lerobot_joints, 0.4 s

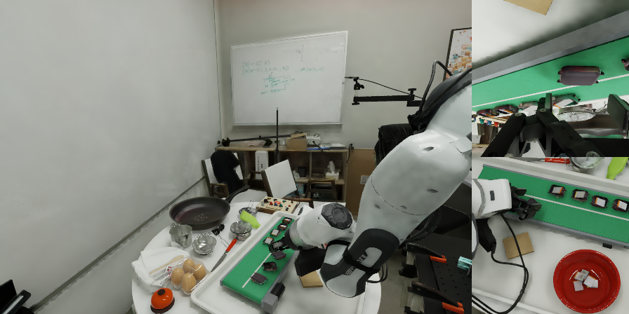R joints 63 63 -40 -126 39 197 42, 611 51 85, 60 -39 -70, 55 84 0, 64. Camera 331 745 604, 53 -81 -24, -84 -54 -4
{"j1.pos": 63.1, "j2.pos": 63.2, "j3.pos": -39.7, "j4.pos": -126.2, "j5.pos": 38.7, "j6.pos": 197.0, "j7.pos": 41.7, "grip.pos": 72}

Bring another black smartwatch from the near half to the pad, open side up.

{"j1.pos": 59.1, "j2.pos": 63.9, "j3.pos": -36.1, "j4.pos": -125.0, "j5.pos": 37.0, "j6.pos": 200.4, "j7.pos": 40.8, "grip.pos": 73}
